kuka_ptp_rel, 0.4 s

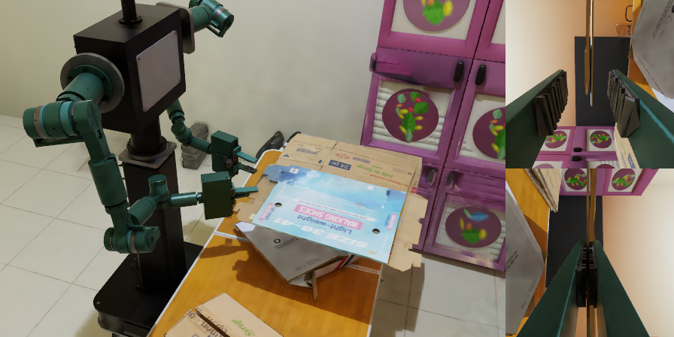R joints -80 84 10 -86 -85 63 11, 343 -21 236, 85 52 1, -1 0 100, 3. L joints 112 116 -60 -77 -31 -38 149, 291 110 241, 97 -25 0, -1 -1 -100, 36. Camera 789 -1239 1211, -29 77 -56, 94 35 0

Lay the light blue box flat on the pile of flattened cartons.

R: GRIP(0.0)
L: PTP_REL {A1 -8.69, A2 0.00, A3 -1.67, A4 2.28, A5 -8.89, A6 2.56, A7 5.46}
L: GRIP(0.0)
